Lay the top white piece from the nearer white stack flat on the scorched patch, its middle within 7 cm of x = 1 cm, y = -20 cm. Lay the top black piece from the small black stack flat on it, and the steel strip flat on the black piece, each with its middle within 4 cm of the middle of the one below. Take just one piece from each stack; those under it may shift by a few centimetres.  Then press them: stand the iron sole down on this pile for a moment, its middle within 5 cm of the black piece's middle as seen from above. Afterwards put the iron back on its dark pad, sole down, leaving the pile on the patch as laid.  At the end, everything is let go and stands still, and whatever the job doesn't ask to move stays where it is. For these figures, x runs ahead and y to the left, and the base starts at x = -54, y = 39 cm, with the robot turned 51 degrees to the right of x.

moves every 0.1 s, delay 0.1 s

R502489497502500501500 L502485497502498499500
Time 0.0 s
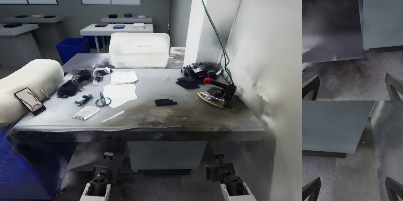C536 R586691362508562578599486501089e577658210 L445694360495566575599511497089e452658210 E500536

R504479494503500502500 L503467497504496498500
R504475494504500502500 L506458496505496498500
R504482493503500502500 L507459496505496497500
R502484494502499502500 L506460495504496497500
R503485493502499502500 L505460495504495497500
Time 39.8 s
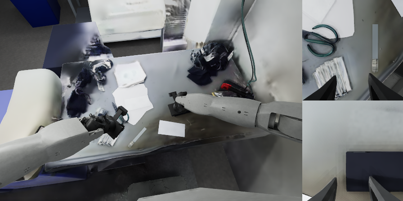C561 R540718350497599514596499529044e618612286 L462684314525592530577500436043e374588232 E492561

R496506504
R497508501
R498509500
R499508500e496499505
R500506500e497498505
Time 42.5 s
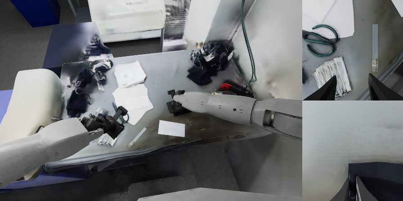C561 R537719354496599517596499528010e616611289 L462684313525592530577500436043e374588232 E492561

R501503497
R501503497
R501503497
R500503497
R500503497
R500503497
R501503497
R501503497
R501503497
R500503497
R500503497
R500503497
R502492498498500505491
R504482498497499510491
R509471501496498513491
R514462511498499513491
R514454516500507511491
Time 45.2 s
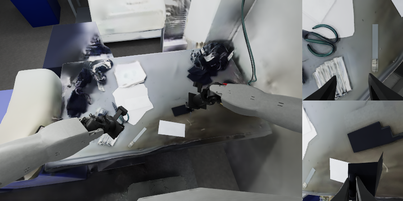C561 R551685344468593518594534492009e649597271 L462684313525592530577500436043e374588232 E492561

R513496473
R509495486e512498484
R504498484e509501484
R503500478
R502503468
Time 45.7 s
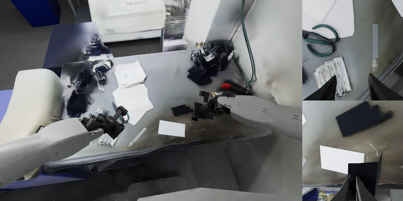C561 R557687330469593519594533491009e656595262 L462684313525592530577500436043e374588232 E492561

R489507481
R476510498
R466510508503501501491
R456507511503500503491e473532509
R459507512503499501491e472531509
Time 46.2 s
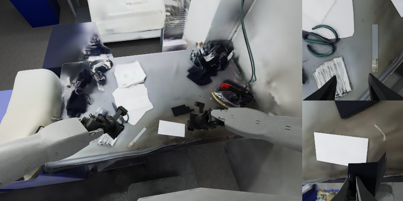C561 R550694320469594518594533490009e653600260 L462684313525592530577500436043e374588232 E492561

R461511512
R474505508
R474505510
R472509513
R473511515
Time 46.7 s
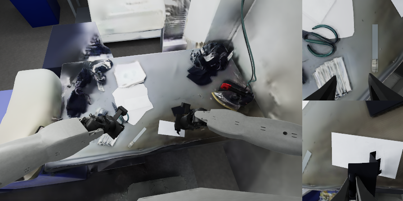C561 R536700322468593518594533492009e642611264 L462684313525592530577500436043e374588232 E492561

R469511511501501499491
R471512512501501496491
R480506513502501497491
R484505513502500497491
R488508512502500496492
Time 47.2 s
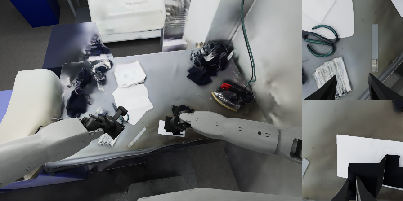C561 R525709322472595517595529490009e630619267 L462684313525592530577500436043e374588232 E492561

R492509514502501495492
R490503514502501497492
R488499513e488500513
R490497513503500499492e491498514
R492496515503501499492
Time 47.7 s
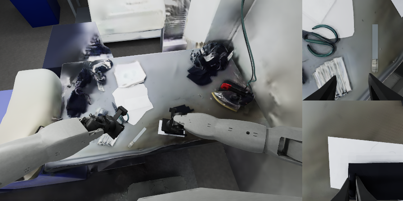C561 R524717322480597516597522489009e624622269 L462684313525592530577500436043e374588232 E492561

R493496517503502499492
R493497514502501499492
R492498513502500499492
R493496513e493497512
R495493512e496496511
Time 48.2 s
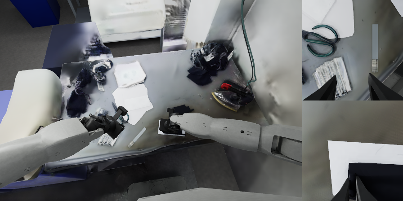C561 R522719323482597516597520488009e621623271 L462684313525592530577500436043e374588232 E492561

R496492512
R497491514
R497492511
R497492510
R498495507
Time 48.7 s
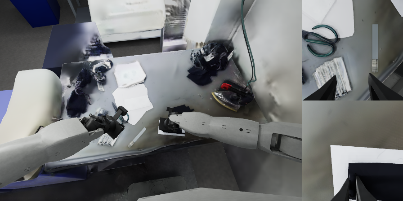C561 R521719325483597517598519489009e620622273 L462684313525592530577500436043e374588232 E492561

R499498505
R499498504
R499499502
hold
hold
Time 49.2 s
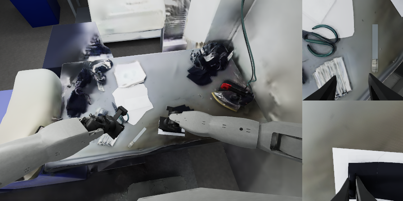C561 R521718326483597518597519489009e620622273 L462684313525592530577500436043e374588232 E492561

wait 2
R500496501500500499540
R500491500500500499540
R502478502500500500540
R504468503500500501523
R507478504500501500510
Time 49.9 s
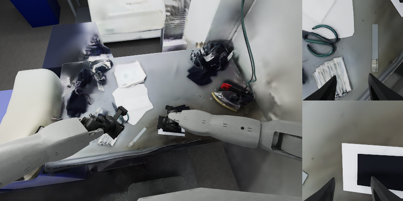C561 R519712325482597518597520489052e621620274 L462684313525592530577500436043e374588232 E492561

R519485510501497499500
R527487511502492497500e522479508
R534484513503490497500e526474509
R537481521504491497500
R535481523504492498500
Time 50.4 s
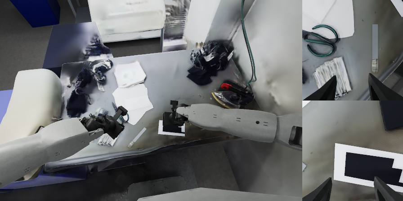C561 R528703329483597518598518500058e630612277 L462684313525592530577500436043e374588232 E492561

R535485519503491497500
R524492510502494498500
R525492510502494498500
R527490511502492498500
R533488513502491497500
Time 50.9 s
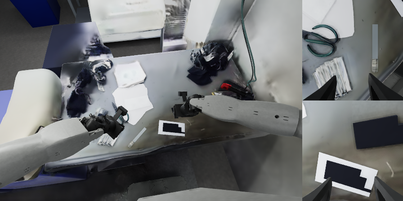C561 R542696337483596520598514514058e639603277 L462684313525592530577500436043e374588232 E492561

R526490513502495498500
R527489514502495498500 L505506499499501501500
R528489513502492498500e516480499 L510512498498501502500
R534487515503491497500e518477498 L514514497497500503500
R526489514503494498500 L515511496
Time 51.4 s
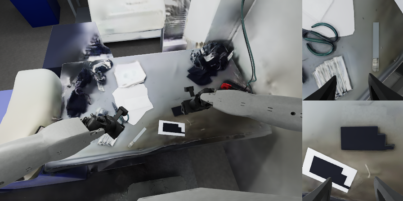C561 R552691341482596520595512527058e646596277 L461685313523593529577501436043e375589232 E492561

R527488515503495498500 L517513495497501501500
R528489513502492498500 L518518496496500503500
R533487514502491497500 L521522495495500504500
R524491511502495498500 L520515495497501502500
R529492513502495498500 L520512496497501501500
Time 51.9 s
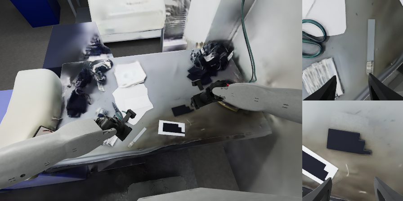C561 R565683349482596522590507542058e652587275 L470693311518596523577501436043e381597238 E492561

R531492513502492498500 L517515497497500502500
R536491514502491497500 L516519496496500504500
R527492513502495497500 L511514496497500502500
R528493514502495497500e508485499 L514509497498501500500e509504512
R530494514502492498500e508485498 L510508499499500501500e507502512
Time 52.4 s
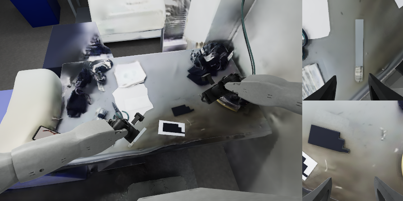C561 R579679355482596523585503553058e657580273 L477700309515597517576500435043e388603243 E492561

R535491518503491498500 L509509499498500502500
R526491517503496498500 L505504505
R530495515501496497500 L503501505
R530498514498493498500 L502500502
R535499514497492498500
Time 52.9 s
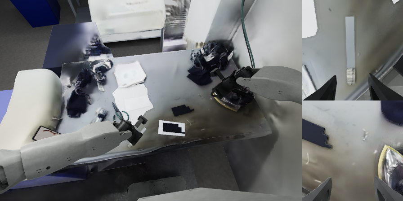C561 R591676361481596522576500565058e660574272 L480703306513598514576499435043e390604246 E492561

R527496516500496498500
R524496517501495498500 L500500502
R527500515499492498500 Le500497506
R535502516498492498500e498504501 Le500497505
R526500516500496498500e499507499 L500499504
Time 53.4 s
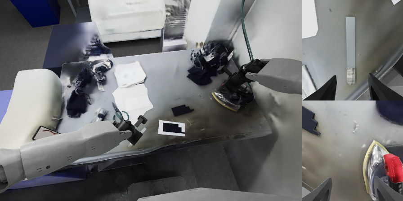C561 R605675367482597516567500575058e660571274 L479703307513598514576499436043e390604246 E492561

R521503512500496499500
R522513501497494498500 L500503498
R522509505498495498500 L500502499
R519503511500496498500
R513498512501497500500e497507502
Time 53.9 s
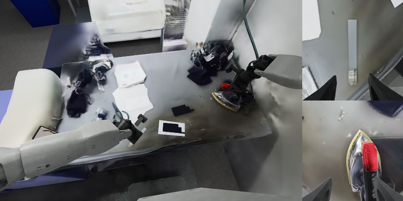C561 R617677372484598513560500580058e659572275 L479702308513598515577500436043e390603247 E492561

R509500509500497500500e497509500
R508505503
R510513495497498498500
R508510497498498499500
R507504502500498500500
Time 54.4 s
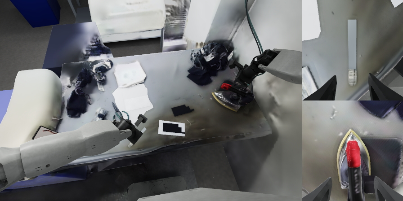C561 R622675376484598513557499582058e658574276 L480702308513598515577500436043e390603247 E492561

R507503502500498500500
R507503502
R504503501
R501503499
R500503498
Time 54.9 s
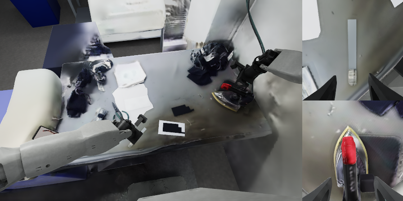C561 R624676377483598512556499583058e657574276 L480702308513598515577500436043e390603247 E492561

R500503499
R500503499
R500503499
R500502499
R500502499
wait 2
L502513502497500503500
L503525504494500505500
L506532506493500506500
L508529505493500505500
L506522503495500504500
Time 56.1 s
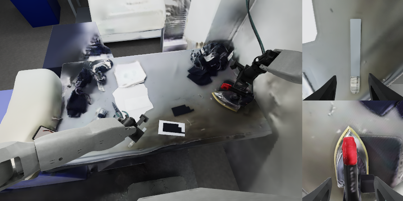C561 R624676377483598512555499583058e657574276 L480711311506599509577501436043e396607252 E492561

L504519501497500502500
L502517498
L500516498
L498512500499499501500
L498509500
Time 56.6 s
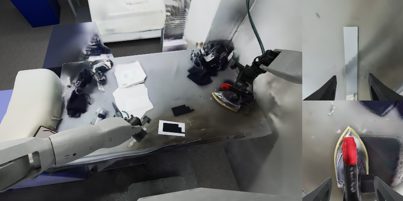C561 R624676377483598512555499583058e657574276 L482718311504600505577500436043e402610255 E492561

L499509500
L501509499
L502509499
L500510498
L499508499
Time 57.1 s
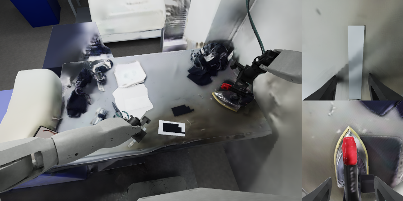C561 R624676377483598512555499583058e657574276 L481721312503600504577500436043e404611255 E492561

L499508499
L500508498
L499507498
L499508498
L499508498
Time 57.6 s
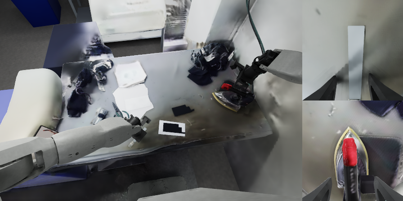C561 R624676377483598512555499583058e657574276 L482721312503600503577499436043e404611256 E492561

L499507498
L499508498
L499508498
L499507498
L499507498
L499508498
L499508498
L499507498
L499508498501500501495
L499508498501500501495
L499508498501500500492
L498508498501500500492
L498508498501500500492
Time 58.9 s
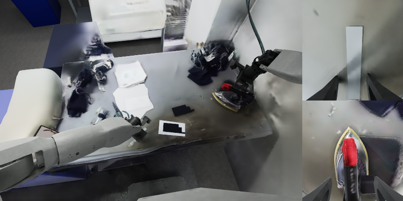C561 R624676377483598512555499583058e657574276 L482721312504600503577499436036e404611256 E492561

L497507496500499501492
L497506496500499501492
L496507496500500501492
L496506496500500501492
L495506497500500501492
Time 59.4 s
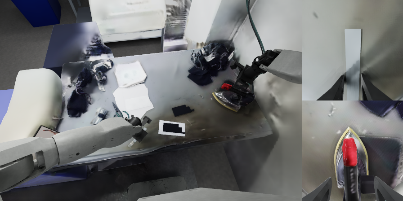C561 R624676377483598512555499583058e657574276 L483721312504600504577499436021e404612256 E492561

L495507496500500501492
L495506497500500501492
L496506497500500501495
L496506497500500501495
L496506497500500501506
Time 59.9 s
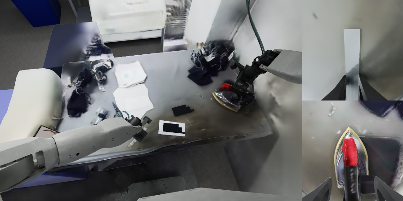C561 R624676377483598512555499583058e657574276 L483721312504600504577499436016e404612256 E492561

L496506497
L496506497
L496506497
L496506497
L496506497
L496500497
L496493497
L498483497
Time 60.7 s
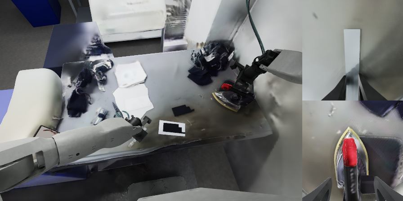C561 R624676377483598512555499583058e657574276 L483721312504600505577500436016e404611256 E492561

L499475498
L505473503500502500500
L511475505500504500500
L522481512500511499500
L531487515501517499500
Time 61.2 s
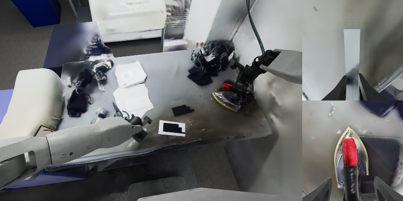C561 R624676377483598512555499583058e657574276 L484713308503600502574499433016e402608258 E492561

L540489519502519500500
L543491519502519500500
L530491517502512499500
L527493515502512500500
L529497510500515500500
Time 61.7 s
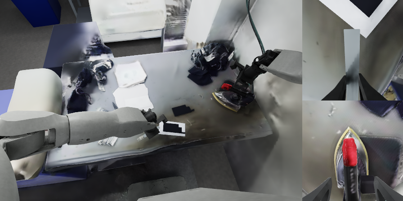C561 R624676377483598512555499583058e657574276 L501709314505600503552500414016e413601275 E492561

L521500509500511501500
R499498501e497495502 L528496506500511501500e523498510
L536493504499516500500
L525495508501512502500
Re496495503 L528495507500511502500e529497509
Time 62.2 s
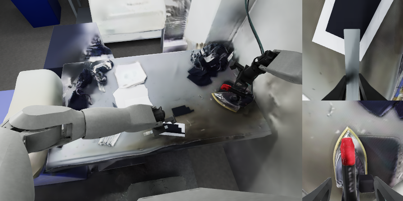C561 R624678378483598513555499583058e656574277 L512712319506600502531500405016e423602280 E492561

L533494506499515501500
L526494507501511500500
L530495507501511499500e524504505
L534496506499515499500e528504506
L524498508501511500500
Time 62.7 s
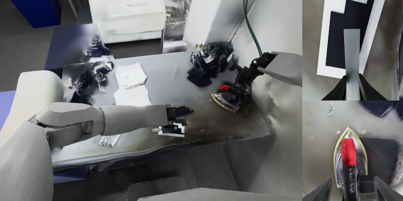C561 R624680376484598513556499583058e654575276 L524713321504600500507499400016e434605285 E492561

L522499506501510500500
L524500503500512499500
L516500506501508500500e515507498
L512504503500503500500
L509509501
